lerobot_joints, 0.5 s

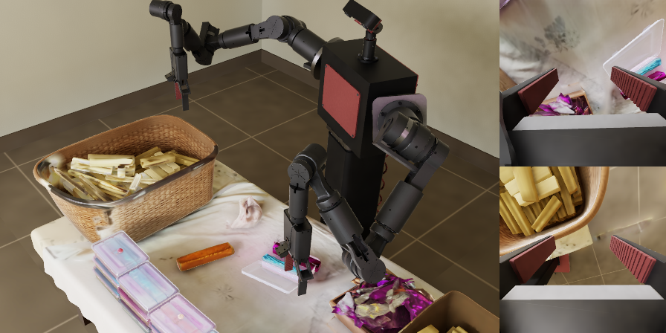R joints -61 41 117 -106 74 142 36, 441 -436 269, 0 1 -100, 2 -100 -1, 86. L joints 51 71 -95 -113 -49 143 -49, 370 471 176, -1 2 -100, -3 -100 -2, 86. Camera 865 1472 1313, -28 -78 -56, -94 34 0
{"right_j1.pos": -60.7, "right_j2.pos": 41.1, "right_j3.pos": 116.9, "right_j4.pos": -105.8, "right_j5.pos": 73.7, "right_j6.pos": 141.8, "right_j7.pos": 36.3, "right_grip.pos": 100, "left_j1.pos": 50.9, "left_j2.pos": 70.7, "left_j3.pos": -94.8, "left_j4.pos": -113.5, "left_j5.pos": -49.0, "left_j6.pos": 142.6, "left_j7.pos": -48.8, "left_grip.pos": 100}

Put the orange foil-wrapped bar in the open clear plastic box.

{"right_j1.pos": -60.8, "right_j2.pos": 41.0, "right_j3.pos": 116.8, "right_j4.pos": -105.8, "right_j5.pos": 73.6, "right_j6.pos": 141.8, "right_j7.pos": 36.3, "right_grip.pos": 100, "left_j1.pos": 43.7, "left_j2.pos": 76.2, "left_j3.pos": -84.8, "left_j4.pos": -102.8, "left_j5.pos": -44.1, "left_j6.pos": 133.8, "left_j7.pos": -54.8, "left_grip.pos": 100}
